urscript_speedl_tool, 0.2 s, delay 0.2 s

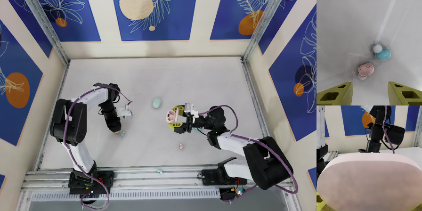R 50 760 393, -99 0 15, 15 2 99, 58. L -225 913 419, 10 96 -28, 37 -30 -88, 35. Camera 961, -1 86 52, 100 1 0

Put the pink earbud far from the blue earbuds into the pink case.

speedl(in_tool([0.000, 0.000, 0.000, 0.00, 0.00, 0.00]), a=5) # right
rq_move(206) # right
speedl(in_tool([-0.002, -0.004, 0.033, 0.00, 0.00, 0.00]), a=5) # left
rq_move(169) # left
